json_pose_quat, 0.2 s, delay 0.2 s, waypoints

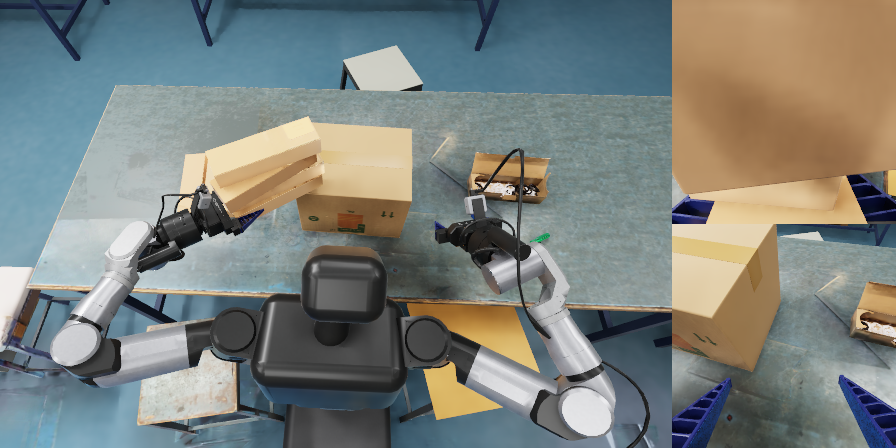R 338 -323 263, 77 20 -61, 25 -97 -1, 103. L 350 218 318, 55 -83 -7, -83 -55 1, 74. Camera -138 -25 1143, 46 3 -89, 4 -100 -1
{"right": {"position": [0.338, -0.323, 0.263], "rotation": [0.059, -0.891, -0.111, -0.437], "gripper": 0.103}, "left": {"position": [0.350, 0.218, 0.318], "rotation": [0.327, 0.646, -0.344, 0.598], "gripper": 0.074}}

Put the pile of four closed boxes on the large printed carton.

{"left": {"position": [0.381, 0.181, 0.316], "rotation": [0.303, 0.655, -0.323, 0.613], "gripper": 0.033}}
